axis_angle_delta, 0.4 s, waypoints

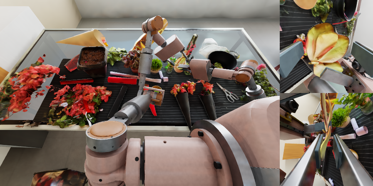R 486 84 245, 60 67 -45, -5 -53 -85, 16. L 536 91 255, -1 -72 -69, -2 -69 72, 78. Camera 8 320 757, 50 2 -87, 2 -100 -1

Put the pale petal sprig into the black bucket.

right position: 0.0 0.0 0.0; rotation: 0.47 -0.78 0.41 0.1; gripper: 1.2
left position: 0.2 5.1 4.6; rotation: 0.04 -0.84 0.54 0.3
